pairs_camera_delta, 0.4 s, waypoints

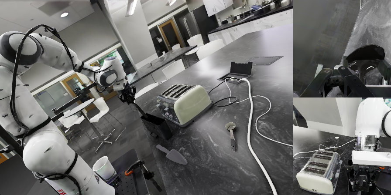R -114 24 1025, 26 72 65, 74 -58 35, 53. Camera 512, -48 -82 -30

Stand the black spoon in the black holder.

position x=+34 y=+45 z=+18 rotation rx=+1.3 ry=-0.9 rz=+0.4 grip=-40
